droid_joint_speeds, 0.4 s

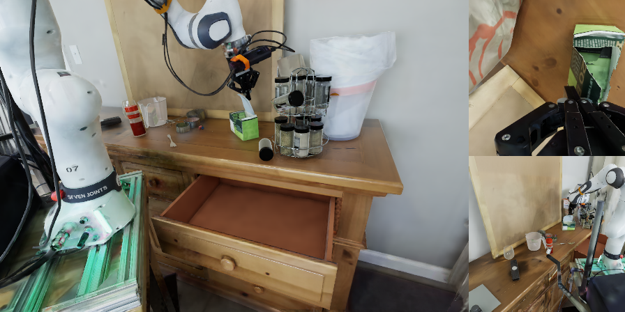R joints 34 0 -10 -135 6 154 -73, 527 238 151, 26 18 -95, -96 -3 -27, 0. Camera 201 -579 352, 26 85 -46, 94 -33 -8

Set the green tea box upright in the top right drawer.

[0.03, 0.02, 0.03, -0.20, 0.01, 0.22, 0.04, 1.00]
